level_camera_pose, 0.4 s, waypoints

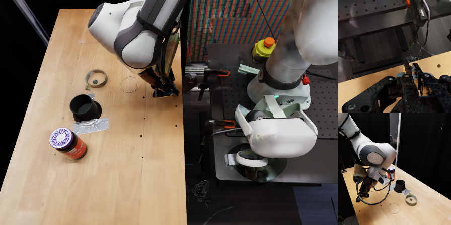R 13 629 397, 56 82 -11, -26 5 -97, 9. Camera 725, -1 89 46, 100 1 0
R503657349556582489474505403009

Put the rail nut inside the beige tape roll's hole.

R464657367536591479441505420000
